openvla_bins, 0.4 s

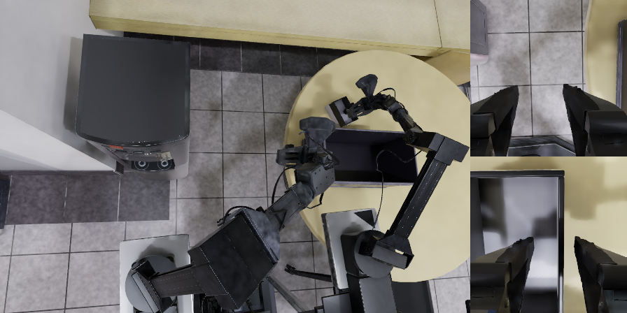R 483 -198 1155, -28 -8 96, 88 -41 23, 32. L 168 -17 816, -14 -29 95, 99 2 15, 36. Camera 1048, 17 -18 -97

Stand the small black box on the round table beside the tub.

136 116 77 128 128 128 102 128 128 128 128 128 128 115
